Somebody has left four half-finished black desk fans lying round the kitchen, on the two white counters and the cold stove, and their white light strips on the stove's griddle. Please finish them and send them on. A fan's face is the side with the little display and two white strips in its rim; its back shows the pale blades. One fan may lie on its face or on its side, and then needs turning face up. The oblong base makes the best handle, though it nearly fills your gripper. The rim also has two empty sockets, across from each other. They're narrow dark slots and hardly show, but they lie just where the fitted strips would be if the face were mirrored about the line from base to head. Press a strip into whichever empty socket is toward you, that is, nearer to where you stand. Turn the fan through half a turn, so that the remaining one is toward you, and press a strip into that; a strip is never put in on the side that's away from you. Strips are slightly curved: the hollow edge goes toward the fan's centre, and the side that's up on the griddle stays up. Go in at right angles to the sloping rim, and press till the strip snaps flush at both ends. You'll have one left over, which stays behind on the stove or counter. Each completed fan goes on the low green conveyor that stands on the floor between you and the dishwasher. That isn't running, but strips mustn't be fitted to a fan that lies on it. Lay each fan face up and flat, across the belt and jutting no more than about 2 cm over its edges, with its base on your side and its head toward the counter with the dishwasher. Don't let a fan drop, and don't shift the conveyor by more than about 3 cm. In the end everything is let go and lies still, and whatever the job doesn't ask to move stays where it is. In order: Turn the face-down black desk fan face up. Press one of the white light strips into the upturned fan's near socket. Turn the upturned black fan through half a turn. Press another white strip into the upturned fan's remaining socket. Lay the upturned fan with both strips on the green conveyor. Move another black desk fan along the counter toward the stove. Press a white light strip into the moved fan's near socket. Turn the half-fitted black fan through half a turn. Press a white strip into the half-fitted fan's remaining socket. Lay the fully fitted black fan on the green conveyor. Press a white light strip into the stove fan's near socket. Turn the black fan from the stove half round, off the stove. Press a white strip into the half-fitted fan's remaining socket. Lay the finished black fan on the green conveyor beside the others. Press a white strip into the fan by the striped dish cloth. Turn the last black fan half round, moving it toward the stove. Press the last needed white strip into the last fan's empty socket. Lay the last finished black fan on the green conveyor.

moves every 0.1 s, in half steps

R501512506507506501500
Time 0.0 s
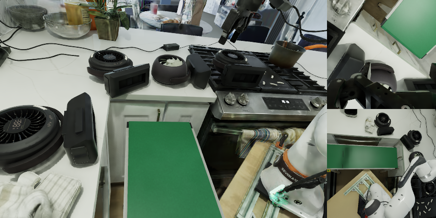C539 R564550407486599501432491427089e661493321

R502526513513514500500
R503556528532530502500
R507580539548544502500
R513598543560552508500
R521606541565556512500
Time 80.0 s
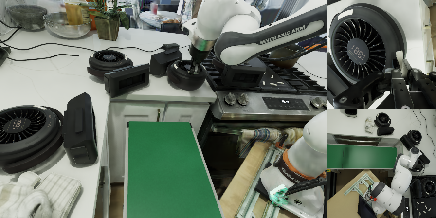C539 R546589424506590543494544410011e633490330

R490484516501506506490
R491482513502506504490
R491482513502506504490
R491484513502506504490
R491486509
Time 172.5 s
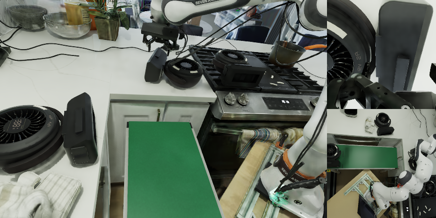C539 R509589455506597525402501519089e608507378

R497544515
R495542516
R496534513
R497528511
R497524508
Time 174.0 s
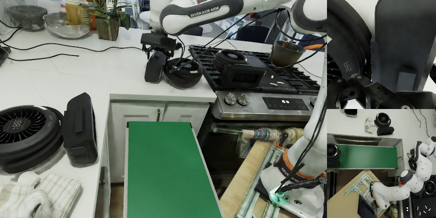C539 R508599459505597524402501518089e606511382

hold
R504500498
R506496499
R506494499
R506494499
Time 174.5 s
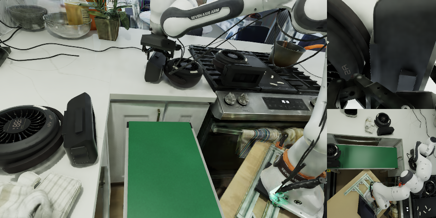C539 R508600459505597525402500519089e606510381

R504496498
hold
hold
hold
hold
hold
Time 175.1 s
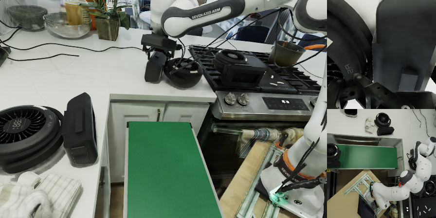C539 R509599459505597526402500519089e606510381

R498502501498502501460
R498502501498502501460
R498502501498502501460
R496504502498500501460
R496504502498500501460
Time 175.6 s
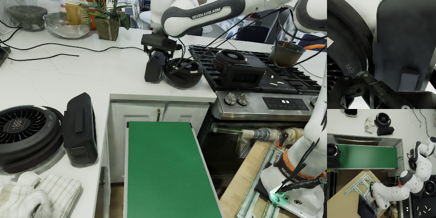C539 R509599459505596526402500519077e607509380

R496504502498500501460
R496478502
R496454500
R510442454497492499490
R522432408495484496490
R542432357494474492490
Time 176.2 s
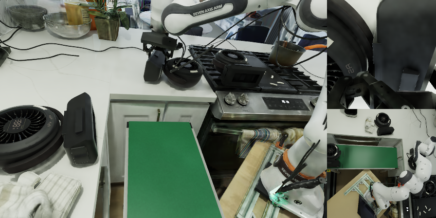C539 R508597453503597523401499517077e608507377

R561434321495466489490
R578438305496464488490
R587444305501462488490
R591448310501462488490
R591452314502462490490
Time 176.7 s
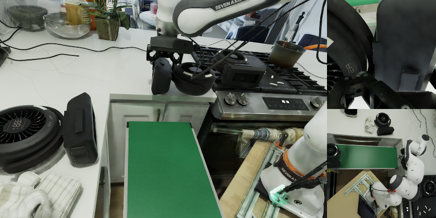C539 R515590419504598517400505497077e618495356

R589454318502458490490
R585454320502454490490
R581458320499438489490
R578462319495422489490
R575466318491406487490
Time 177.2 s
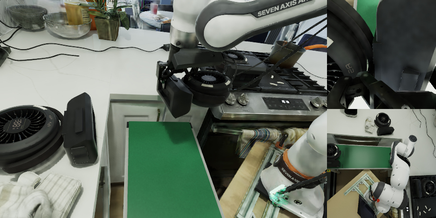C539 R526588384504599513408509463077e631490332

R574468319488396486490
R566470318487388488490
R557472316484386490490
R547472314483384493490
R540472315482384496490
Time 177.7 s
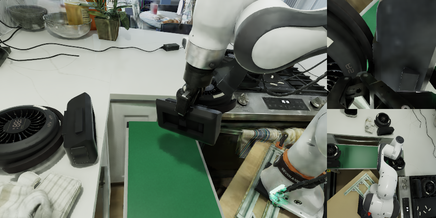C539 R534587349504600505452506413077e645491321

R534476316483382497490
R533482319481382498490
R541500326480382501490
R550518331481382503490
R559538339481382507490
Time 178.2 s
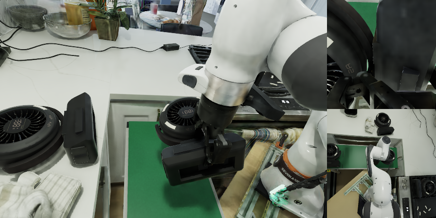C539 R541591314506600495522494403077e653491323

R562550345480384513490
R565558346480384517490
R563562347479384520490
R562562345480384522490
R559564342478384523490
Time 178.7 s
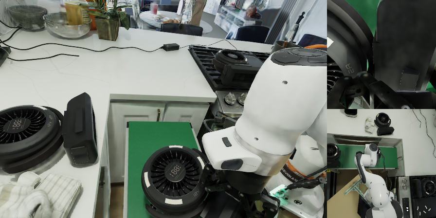C539 R554605286505599485580487442077e655491327

R556566337479384524490
R556566332478384527490
R548568348479396524490
R542570362481408523490
R521560404486438516490
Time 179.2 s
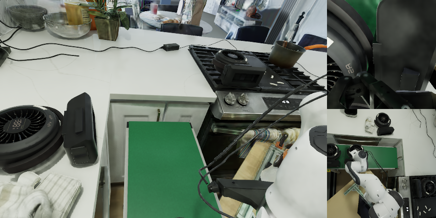C539 R565620261504597477600496501077e645489328

R505552439490464512490
R493526463494480505490
R487506475494488505490
R487488475494490505490
R485478474495492507490
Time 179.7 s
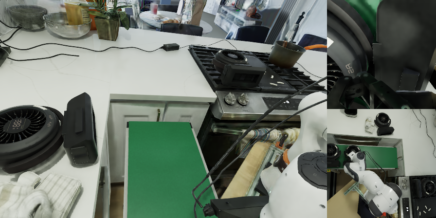C539 R567628258505597476599497510077e635490326

R485474476495492507490
R487474475495494507490
R489476479496494505490
R495482482497496504490
R500490491
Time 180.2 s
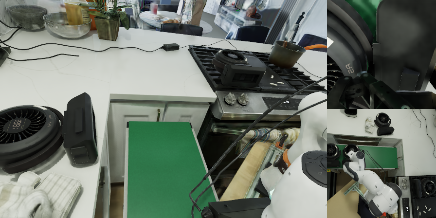C539 R564625255503597474599500513077e635490326

R505496497
R505498502
R505500504
R505500506
R505502506
R505502506
R505502506
R505500504
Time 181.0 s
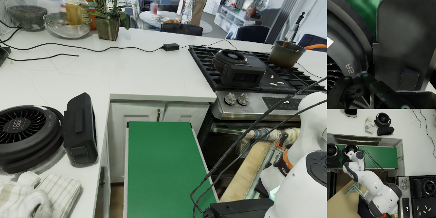C539 R565625255503597474599500514077e636490326

R502500504
hold
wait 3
R498508501
R499516503
R499516503
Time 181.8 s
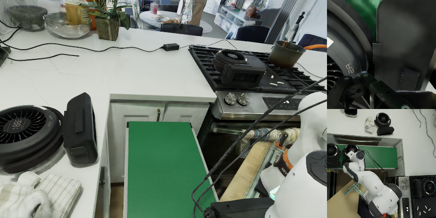C539 R566625256504597475599500514077e636490326

R498520501
R495524498
R493526495
R490528494
R489530492
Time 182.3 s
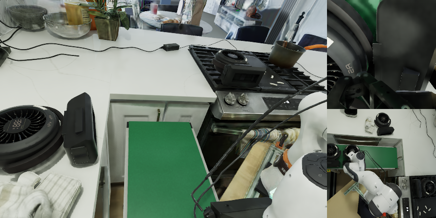C539 R566627256504597475599499513077e635490326

R489530492
R491526491
R491520491
R491516491
R491512491
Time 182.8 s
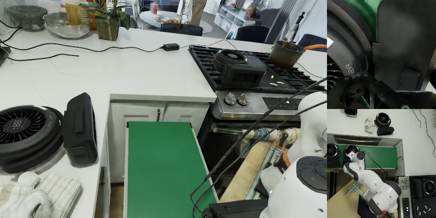C539 R566629257505597475599498513077e633490326

R491512491
R491512491
R494512492
R496510493
R497504495
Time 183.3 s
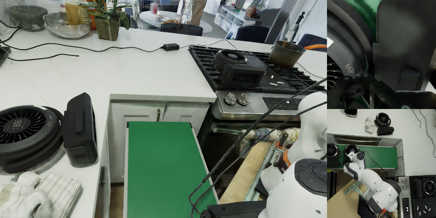C539 R565631256503597475599500513077e631490325

R499502494
R500500496
R500500496
R501500497499500498514
R500498500499500498512
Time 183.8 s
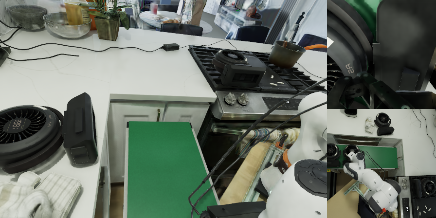C539 R565631256503597474599501513080e631490325

R501498502499500498512
R505498506501500497506
R506488512
R507476514
R506438526
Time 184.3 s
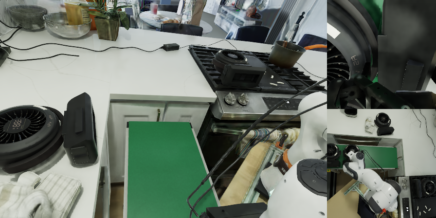C539 R564628254502596473599502514089e633490326

R507406541
R502370562505516493460
R498348575506530490460
R493332591509548487460
R488326600511562483460
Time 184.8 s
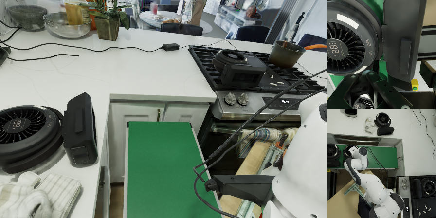C539 R560604260503596472600497502060e651490330

R486334613513570482468
R484344618514574479478
R485372633514576479488
R486396644513576478500
R486430662513576478500
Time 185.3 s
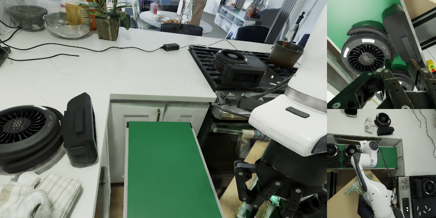C539 R554576278500597475591489461033e667493331

R486454675512576476500
R487480691512578476500
R490496700512578476500
R493506706511578477500
R495508705511576477500
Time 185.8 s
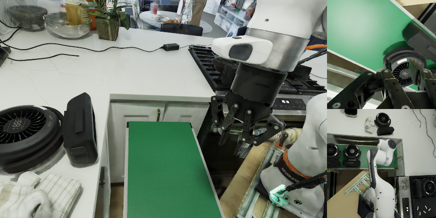C539 R547571312499598479564484425033e668494327

R496508704509576478500
R496510699508576476500
R495510698508578476500
R496510695505578475500
R509510689505578475500
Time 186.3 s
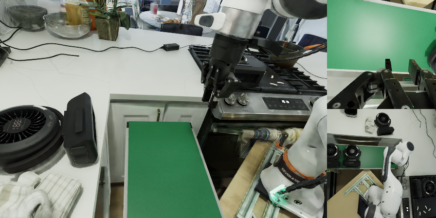C539 R543570348497599483523485404033e661492326

R524510683503576476500
R554510672503576476500
R578510662504576478500
R611508648504578478500
R635506638503578480500
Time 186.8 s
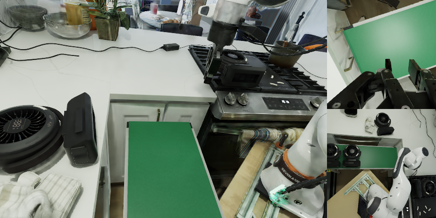C539 R550571380498599487478486403033e654491326

R657506627503578480500
R671506619503578483500
R681510612503578483500
R682512607503578485500
R682514605503578485500
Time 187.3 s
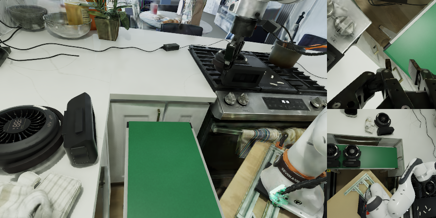C539 R576570406498599490437491423033e656492322

R680514601502578486500
R677516600502580486500
R673516602500580487500
R669516607500578487500
R664514614501578488500
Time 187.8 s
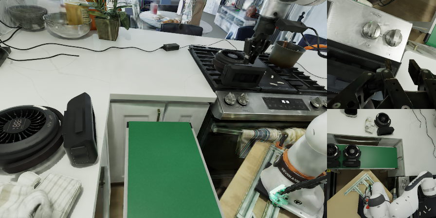C539 R606570427498600494409495458033e654492321

R664516614500578487500
R666516613498578487500
R670516609498578487500
R674516604497580490500
R673522601497580490500
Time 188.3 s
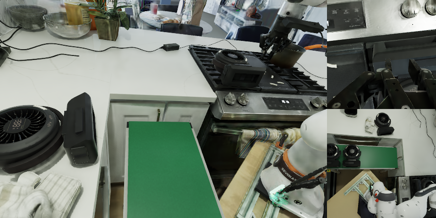C539 R635570448498600497400498503033e649490331

R668530601497580490500
R651548607495578491500
R634566613496578493500
R611590625495578496500
R594608636495580496500
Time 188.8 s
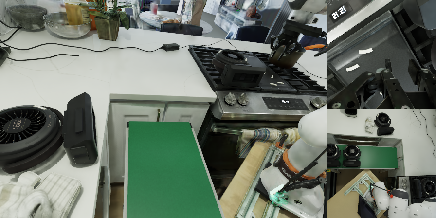C539 R659577469499600502411498546033e645490350

R586620642495580498500
R582624647495580498500
R572624623495566498500
R563620596494554496500
R543600554493536499500
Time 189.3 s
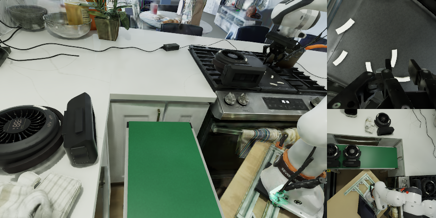C539 R669595491500600503433498574033e641498376

R528576524493524499500
R520552503496516500500
R517538494496512500500
R514530488496512502500
R514530484496510502500
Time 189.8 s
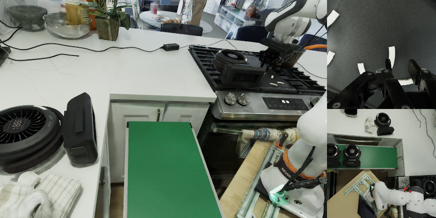C539 R671605497501600502438499578033e639503384

R514530484496510502500
R515532481495510503500
R514530479495510503500
R514528479495508503500
R514524479496508500500
